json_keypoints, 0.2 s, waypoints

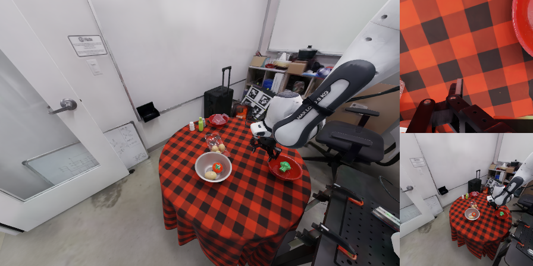R 485 -76 113, 3 0 -100, -100 4 -3, 77. Camera 364 440 643, 59 -51 -63, -68 -73 -5
{"arm": {"points": [481.0, -75.8, 233.4, 533.1, -78.1, 114.9, 436.2, -73.8, 111.9]}}

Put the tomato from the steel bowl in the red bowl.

{"arm": {"points": [506.2, -49.2, 230.2, 558.2, -52.0, 111.7, 461.7, -46.1, 108.8]}}
